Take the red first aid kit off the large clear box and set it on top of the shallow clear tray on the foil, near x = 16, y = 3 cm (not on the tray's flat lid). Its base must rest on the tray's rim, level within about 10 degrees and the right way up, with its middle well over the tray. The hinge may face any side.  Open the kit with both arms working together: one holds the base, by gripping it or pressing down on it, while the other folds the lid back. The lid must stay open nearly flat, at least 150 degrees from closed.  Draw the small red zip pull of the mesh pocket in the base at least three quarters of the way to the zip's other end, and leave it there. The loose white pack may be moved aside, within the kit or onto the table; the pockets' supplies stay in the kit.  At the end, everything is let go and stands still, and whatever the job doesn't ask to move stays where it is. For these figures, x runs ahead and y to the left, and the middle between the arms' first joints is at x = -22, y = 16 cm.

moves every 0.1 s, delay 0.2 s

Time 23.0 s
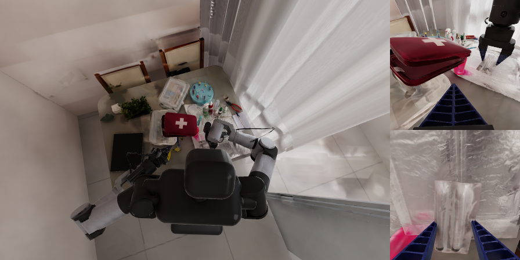C572 R522797320501600500530500405054e583720294 L460763313563530571575499434000e383700221

R473500483500493500490 L489501502
R472501482500493500490 L495500501
R472501483500493500490
R473503483500493500490
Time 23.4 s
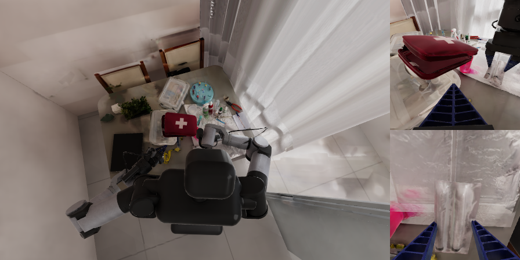C572 R511797312501600500539500408054e576722296 L455763314563529572575500434000e382696223

R475505484500494500490
R477507485500494499490
R478509487500494499490e479501504
R480510487500495500490e481500504
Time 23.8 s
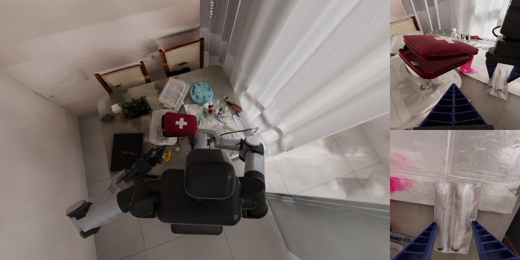C572 R501798306500600500547500411054e568724297 L455763314563529572576500434000e381696223

R481511488500495500490
R485511491500496500490
R490510494500497500490
R496509497
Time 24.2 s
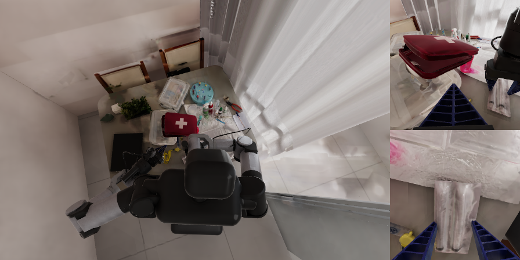C572 R492803300500600500553500415054e560725297 L455763314563529572576500434000e381696223

R498508498
R500505500500499500520
R500502500500499500520
R500500500500500500513
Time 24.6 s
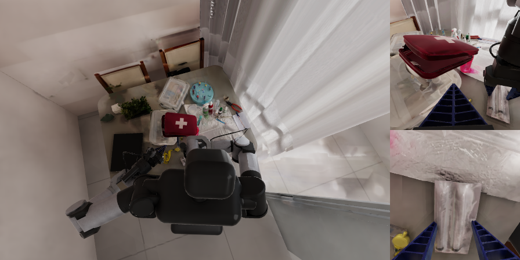C572 R491806299500600500554500416060e558727296 L455763314563529572576500434000e381696223

R500500500
hold
hold
hold
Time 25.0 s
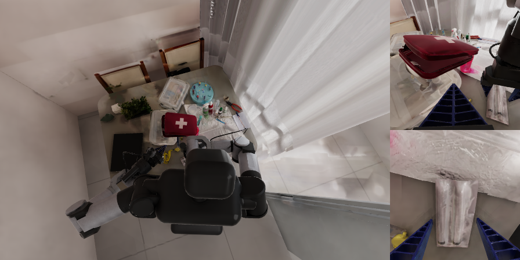C572 R491806299500600500555500416073e558726296 L455763314563529572576500434000e381696223

R500496500
R500491500
R500479501
R501470503e503483512
R509466511504496503500e518478513
R519465519507491505500
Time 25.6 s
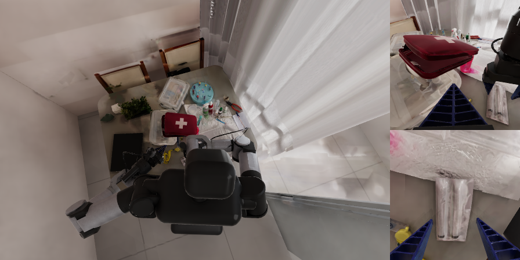C572 R492799299501600499554499416073e562723298 L455763314563529572576500434000e381696223

R531470527509487508500
R537476534511484511500
R543479536511484511500
R543479535511484511500
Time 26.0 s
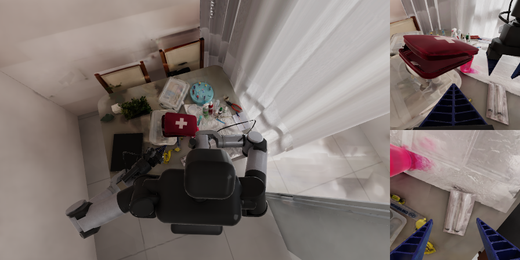C572 R504787311489599511568516428073e578714298 L455763314563529572576500434000e381696223

R540479538512484512500e556481465
R537480540512483512500e546483464
R524484539513486515506
R512487539513489517506
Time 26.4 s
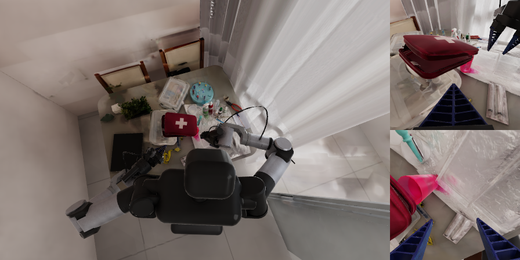C572 R519779326467592520580539454073e601706288 L455763314563529572576500434000e381696223

R502491532513491520513
R498492530514493524510
R494497523512494523516
R496499518508497515511
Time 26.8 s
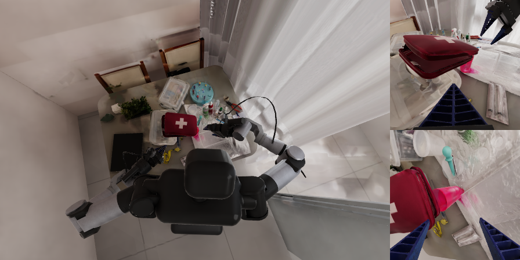C572 R519774339437572528569569478087e609707278 L455763314563529572576500434000e381696223

R493499518508497515506e486535490
R493497514507497512500
R489502515508497516505
R479500520513493523500
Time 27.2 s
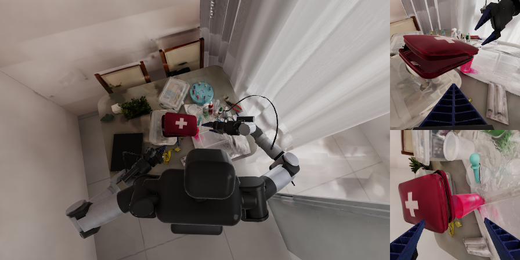C572 R516773345421553530553584490098e604720274 L455763314563529572576500434000e381696223

R478505518511494524500
R480505517510496522500
R487504512506497515500
R493503509503499509500
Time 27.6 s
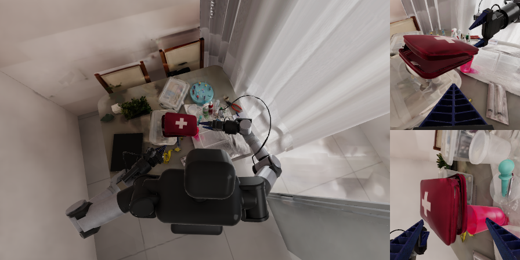C572 R505774350405519526523597512102e589733276 L455763314563529572576500434000e381696223

R498500507502500504500
R500500503
R501498502
R500498501
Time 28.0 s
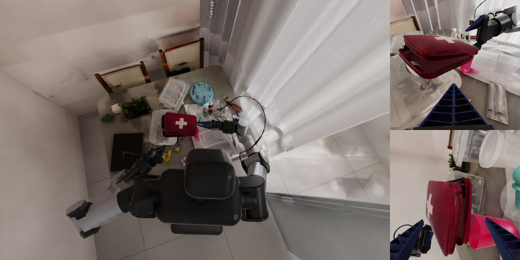C572 R503775352404511525515598514102e579735281 L455763314563529572576500434000e381696223

R500498501
R500498501
hold
hold
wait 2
